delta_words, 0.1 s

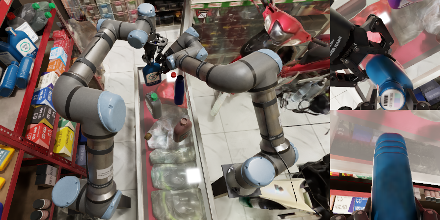R -76 916 771, -70 64 -32, 41 0 -91, 55. L -96 817 763, -2 100 1, -41 0 -91, 44. Camera 1025, -2 88 48, 100 2 0

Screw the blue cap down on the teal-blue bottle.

R down 1 tipaway 0 close 41 L down 2 near 1 tipright 1 open 1
